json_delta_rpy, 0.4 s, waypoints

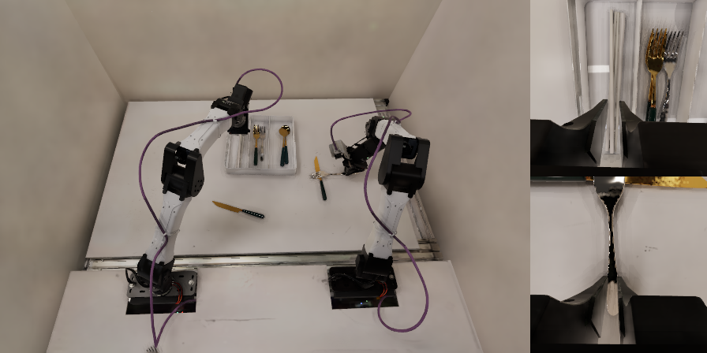R 395 -327 18, -5 53 -85, 100 9 -1, 13. L 538 75 88, 56 -4 -83, -5 -100 2, 13. Camera -186 10 954, 52 -2 -86, -3 -100 1

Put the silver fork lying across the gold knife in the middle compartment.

{"right": {"position": {"x": 1.7, "y": -1.0, "z": 36.7}, "rotation": {"roll": -0.6, "pitch": -0.3, "yaw": 0.5}, "grip": 0.00}, "left": {"position": {"x": -15.0, "y": 4.1, "z": 19.3}, "rotation": {"roll": 0.6, "pitch": 1.9, "yaw": -2.4}, "grip": 0.43}}
